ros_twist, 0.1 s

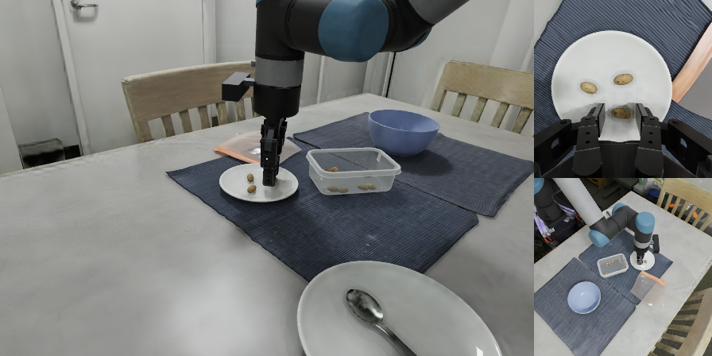R 655 117 33, 0 0 -100, 64 -77 0, 36. Camera 240 514 319, 65 -61 -46, -66 -75 5

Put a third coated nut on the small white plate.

twist: {linear: {x: -0.004, y: 0.000, z: -0.002}, angular: {x: 0.00, y: 0.00, z: 0.00}}
gripper: {position: 0.036}
